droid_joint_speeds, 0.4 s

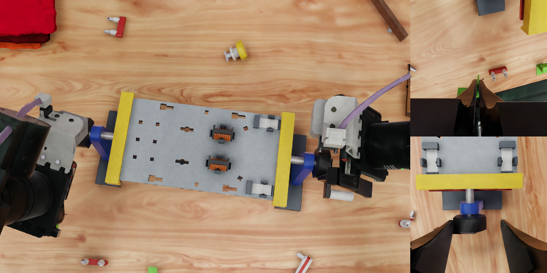R joints 9 84 59 -48 -43 -68, 277 -172 125, 11 71 -70, 99 -13 3, 64. L joints -22 71 53 -57 3 -4, 197 213 112, 20 -14 -97, -32 -95 7, 2. Camera 148 -1 755, 24 0 -97, 0 -100 0

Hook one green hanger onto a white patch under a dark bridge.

[-0.02, -0.14, 0.33, -0.49, 0.06, -0.03, 0.28, -0.20, -0.14, 0.00, 0.05, 0.03, 0.18, 1.00]
